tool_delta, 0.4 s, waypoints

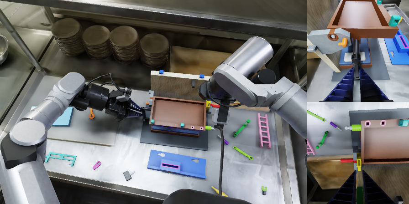R 201 633 384, 3 98 20, -99 1 13, 16. L -45 758 398, 88 47 -8, -12 7 -99, 14. Camera 851, 0 86 51, 100 0 0

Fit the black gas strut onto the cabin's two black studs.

R500500500500500500499 L505500497500500500486
